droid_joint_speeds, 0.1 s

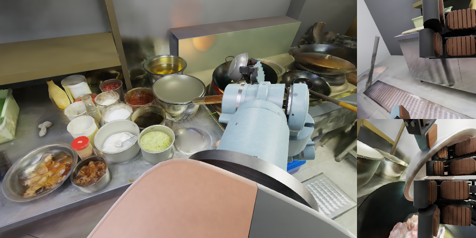R joints 74 -64 -18 -59 40 -30 45, 137 -957 247, 95 -12 -28, 13 99 3, 4, tips -73 -85 96, -70 -101 105, -43 -98 93, -14 -81 60, 6 -92 53. L joints -81 -74 -125 78 -77 -106 -2, 371 369 -32, 82 35 -46, 34 -93 -9, 147, tips -81 47 121, -118 210 87, -92 222 82, -12 82 61, 8 91 52. Torso joints 145. Base. Head -62 43. Camera 26 -53 674, 34 -64 -69, -88 -47 0

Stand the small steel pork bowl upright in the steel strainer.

[0.00, 0.00, 0.00, 0.00, 0.00, 0.00, 0.00, 1.00, 0.000, 0.000, 0.000, 0.000, 0.000, 0.000, 0.000, 0.000, 0.000, 0.000, 0.000, 0.000, 0.000, 0.000, 0.000, 0.00, 0.00, 0.00, 0.00, 0.00, 0.00, 0.00, 0.00, 0.000, 0.000, 0.000, 0.000, 0.000, 0.000, 0.000, 0.000, 0.000, 0.000, 0.000, 0.000, 0.000, 0.000, 0.000, 0.000, 0.000, 0.000, 0.00, 0.00, 0.00]
